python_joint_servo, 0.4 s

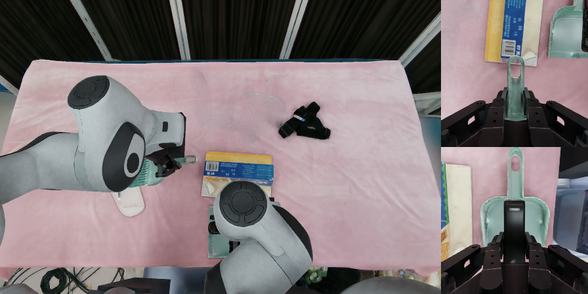R joints 45 -18 -3 -172 -1 154 86, 229 -42 107, -1 0 -100, -100 -3 1, 26. L joints -39 -15 24 -157 -13 147 38, 382 113 165, 1 -24 -97, -100 -5 0, 18. Camera 158 -19 834, 37 3 -93, 5 -100 -1
right.servo_j([0.780, -0.319, -0.061, -3.003, -0.024, 2.683, 1.504])
right.gripper.move(0.026)
left.servo_j([-0.672, -0.261, 0.423, -2.744, -0.234, 2.566, 0.670])
left.gripper.move(0.018)

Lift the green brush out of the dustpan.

right.servo_j([0.804, -0.284, -0.030, -2.980, -0.007, 2.693, 1.553])
right.gripper.move(0.000)
left.servo_j([-0.678, -0.271, 0.431, -2.748, -0.223, 2.562, 0.664])
left.gripper.move(0.000)
